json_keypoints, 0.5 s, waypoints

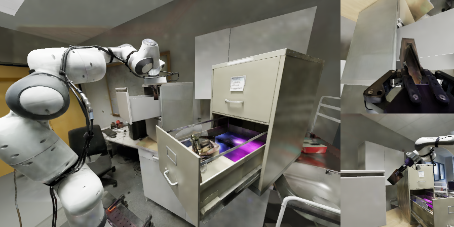R 571 67 636, 60 48 -64, -63 77 -2, 21. Camera -86 -495 639, 81 54 -24, 54 -84 -5
{"arm": {"points": [498.8, 9.2, 712.4, 584.0, 51.0, 636.2, 558.2, 82.5, 635.5]}}

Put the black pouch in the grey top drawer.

{"arm": {"points": [559.1, 168.9, 767.3, 603.6, 245.4, 685.7, 585.4, 253.7, 686.0]}}
